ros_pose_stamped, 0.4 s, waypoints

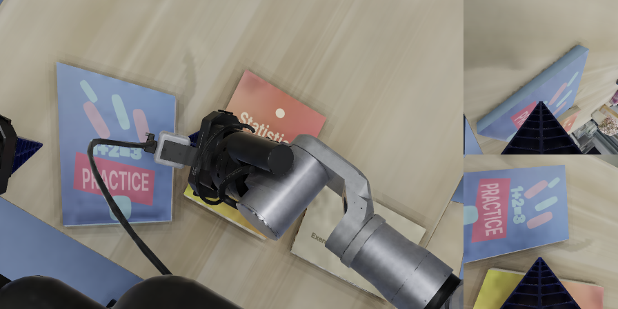R 316 155 76, 3 64 -77, 93 26 25, 0. L 199 354 76, 53 -15 -84, 85 17 50, 0. Camera 159 -9 1161, 16 9 -98, 49 -87 0
right_pose: {position: {x: 0.3162, y: 0.1550, z: 0.0758}, orientation: {x: -0.538, y: -0.772, z: -0.287, w: 0.181}}
right_gripper: {position: 0.0000}
left_pose: {position: {x: 0.1990, y: 0.3541, z: 0.0761}, orientation: {x: 0.633, y: 0.719, z: 0.122, w: 0.258}}
left_gripper: {position: 0.0000}

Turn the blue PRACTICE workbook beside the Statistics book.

right_pose: {position: {x: 0.3123, y: 0.1603, z: 0.0299}, orientation: {x: -0.543, y: -0.768, z: -0.286, w: 0.183}}
left_pose: {position: {x: 0.2016, y: 0.3496, z: 0.0299}, orientation: {x: 0.631, y: 0.723, z: 0.123, w: 0.254}}
